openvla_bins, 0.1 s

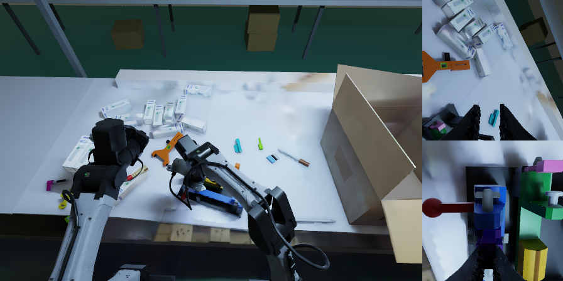R -64 158 817, -17 47 87, 34 -80 50, 9. L -217 -14 668, 4 -38 92, 54 -77 -34, 18. Camera 872, -1 -62 -78

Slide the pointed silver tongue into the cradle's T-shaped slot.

128 130 131 128 128 128 0 128 128 128 128 128 128 48
